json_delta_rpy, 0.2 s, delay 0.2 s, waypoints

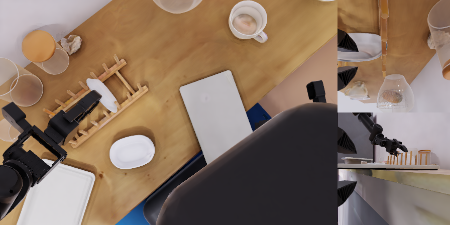R 67 -238 4, 60 80 0, 0 0 -100, 44. L 404 74 89, 23 -85 -47, -2 -49 87, 25. Camera 159 24 887, 12 -9 -99, -63 -78 0

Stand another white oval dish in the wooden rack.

{"right": {"position": {"x": 0.5, "y": 0.4, "z": 0.1}, "rotation": {"roll": 0.3, "pitch": 0.1, "yaw": 0.0}, "grip": 0.46}, "left": {"position": {"x": -22.3, "y": 31.5, "z": 22.5}, "rotation": {"roll": 4.0, "pitch": 3.7, "yaw": 4.6}, "grip": 0.27}}
